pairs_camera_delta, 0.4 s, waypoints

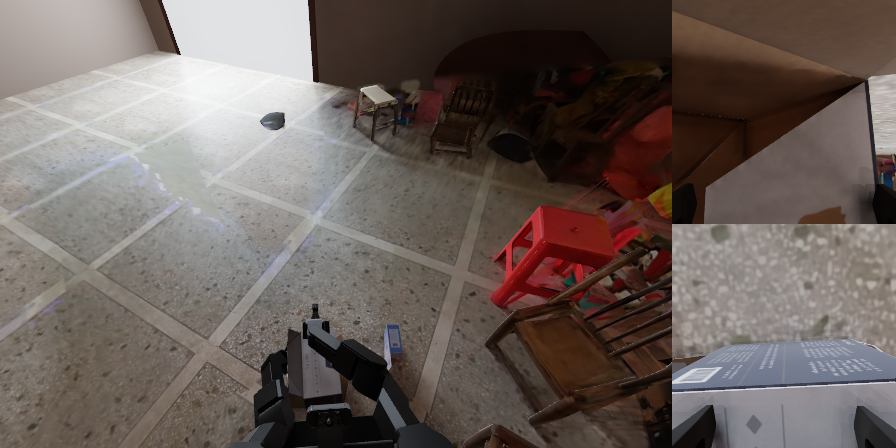R -87 489 1333, -2 45 89, 100 -5 4, 70. L -140 589 1379, 59 2 81, -68 -52 51, 87. Camera 1464, -1 -70 -71

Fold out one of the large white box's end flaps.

R: position x=+3 y=+7 z=+2 rotation rx=-1.1 ry=+0.4 rz=-0.1 grip=+1 | L: position x=-40 y=-2 z=+1 rotation rx=-1.6 ry=-3.1 rz=-2.5 grip=+1
